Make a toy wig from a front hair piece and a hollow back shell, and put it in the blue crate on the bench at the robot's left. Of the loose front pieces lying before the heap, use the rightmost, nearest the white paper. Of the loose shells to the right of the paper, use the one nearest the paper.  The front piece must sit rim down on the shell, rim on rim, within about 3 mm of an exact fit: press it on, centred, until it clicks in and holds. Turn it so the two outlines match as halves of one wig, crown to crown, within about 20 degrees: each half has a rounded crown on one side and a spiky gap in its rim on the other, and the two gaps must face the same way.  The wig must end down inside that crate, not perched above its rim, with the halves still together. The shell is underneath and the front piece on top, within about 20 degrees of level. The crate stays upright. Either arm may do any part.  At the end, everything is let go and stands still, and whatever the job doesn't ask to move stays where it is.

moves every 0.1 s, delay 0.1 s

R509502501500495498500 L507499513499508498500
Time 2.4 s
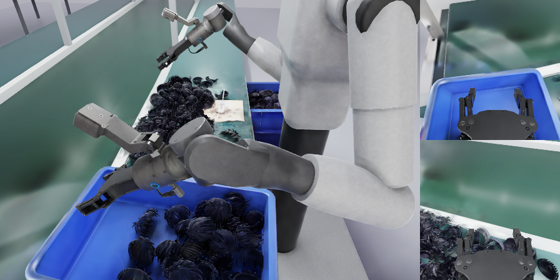C536 R447599505419556483479499598072e566595486 L440601342422557526532501595072e567589329

R519504503501491496500 L515498525499516496500
R523507508502490495500 L518498529498519496500
R523507506502490495500 L518498528497519496500
R523507507502490495500e523485537 L518498529497519496500
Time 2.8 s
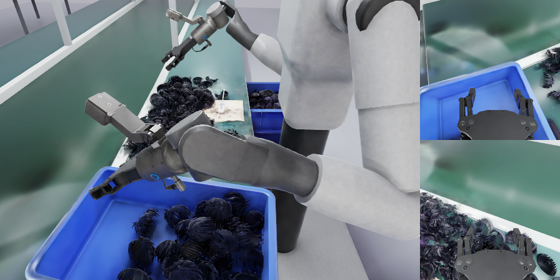C536 R454600505425560474467500594072e570593494 L446600352432561541552500586072e567585321

R523506506502490496500e525481540 L517498529496519497500
R524509508504490495500 L517498529496519497500
R524508506503490495500 L518497530496519496500
R524507506503490495500 L517497529496518497500
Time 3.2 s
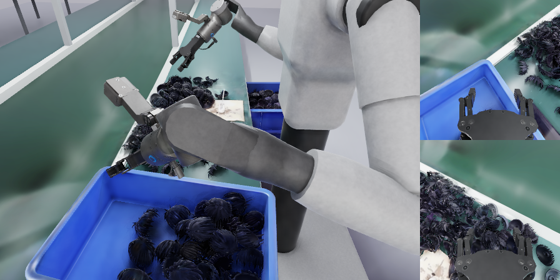C536 R464602507433565464452499588072e578586507 L454599364449566555573500568072e563578312

R523507506503490495500e518476530 L517498529496518498500
R523506506503490496500e519473531 L518499530496519498500
R525509507504489495500 L519499530496519497500e476479484
R524508506503489495500 L519500529496519498500e475478485
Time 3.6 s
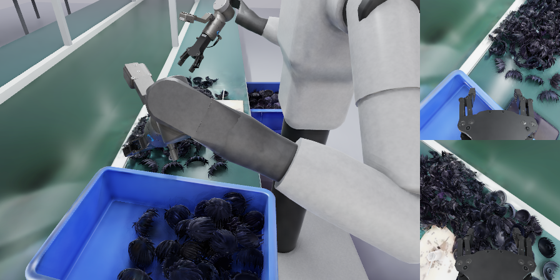C536 R473604509443571457439499579072e584578517 L462598377468571563589500546072e555572306

R523506506503490496500 L520502528495519499500
R514503504502495498500e512477518 L512501517497511499500
R513503504502495498500e512473520 L512501517497511499500
R520507505504491496500 L518503524496515499500e478486496
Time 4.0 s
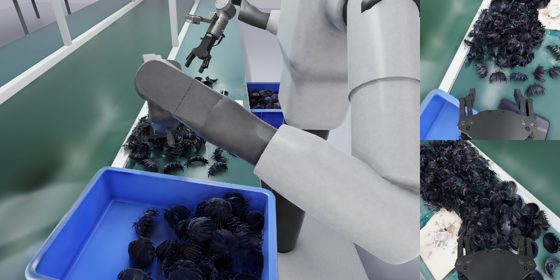C536 R481606510451574453430499571072e588571523 L469599386483575564597500525072e546566303

R515505504502494497500 L514501519497511500500e482484494
R514504504502494498500e507479512 L514503516496511500500
R518504504503492497500e508473516 L519505523496515500500
R515505506503494497500 L516503521498512500500
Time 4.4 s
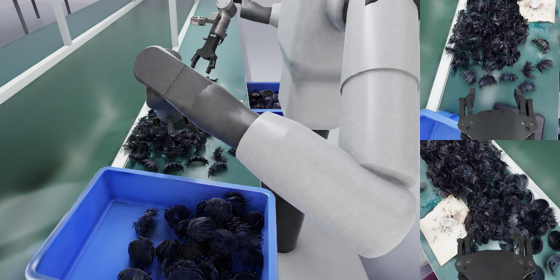C536 R487607511459577451422499563072e591563528 L476600395496578562600500507072e539562302

R514504504502494498500 L516503521498511500500e482491502
R517504504503492498500e506478510 L520506524497514500500e477489504
R515504504503494498500e505474512 L518506519496512501500
R515505505503494497500 L518506520497512501500
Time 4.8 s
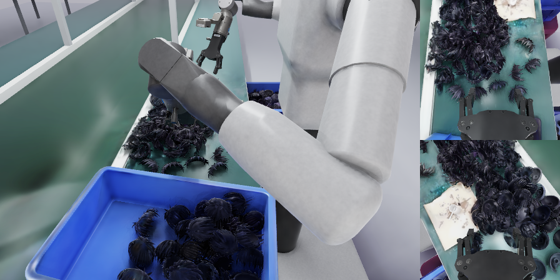C536 R493609512467580450416499555072e593556532 L484603403506581559599500489072e531561305

R517504504503492498500 L523507524497514501500
R515503504503493499500 L521507523497512500500e478492509
R515504504503494498500e504478507 L521507522497512500500e476489509
R516504503503493498500e503474509 L521509522496514502500
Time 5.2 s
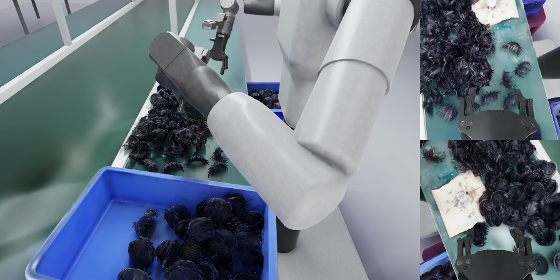C536 R500610513474583451411499546072e595551534 L492606412516583553596500472072e523560310

R516504504503493498500 L521508522497513501500
R516504503503493498500 L521508522498513501500
R516503503503493499500e503484504 L521508522498513501500e476491518
R514503502503493499500e502481505 L521508521497512501500e475487517
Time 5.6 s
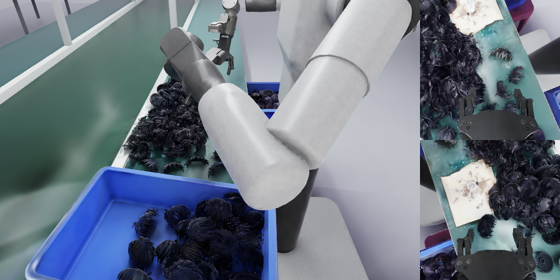C536 R506612515481585452407500537072e596544536 L501609421523585546589500455072e515560316

R509502503502496499500 L509505510497507502500
R506501502502497499500 L508504509499505501500
R507502502502497499500e500486503 L509505509499505501500
R507502501501497500500e499483504 L511504510499506501500e485487510
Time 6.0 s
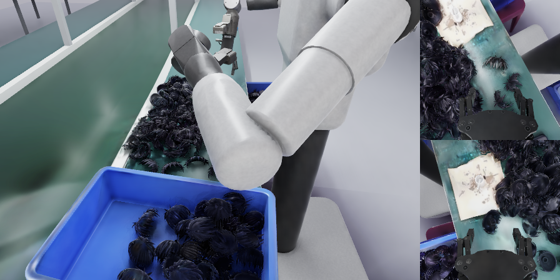C536 R510613516484587453405500531072e597540537 L506611427527587542584500446072e509557322

R507502501501497499500 L508503508499505500500e484483509
R506501501 L504503504498504501500
R504500501501498500500 L504503504499503501500
R503500501e500493501 L504502505499503501500
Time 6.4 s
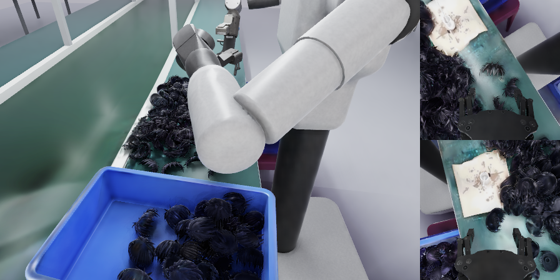C536 R512613516487588454404500528072e597535538 L509612430529588539580500440072e504553325

R503500500501498500500e499492502 L504502504e491489506
R503501500 L504502504499502500500e491487506
R503501500501498500500 L503503502499503501500
R502500501 L502501503
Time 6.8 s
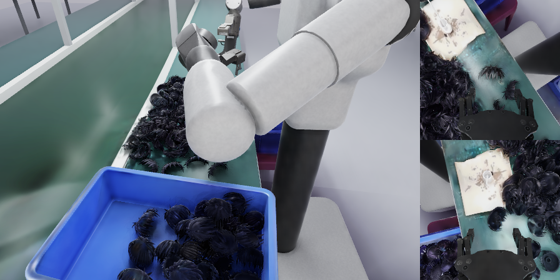C536 R513613516488588455403500526072e597534538 L511613431529588537578500438072e502551327

hold
Le497495501
Le498495501
hold
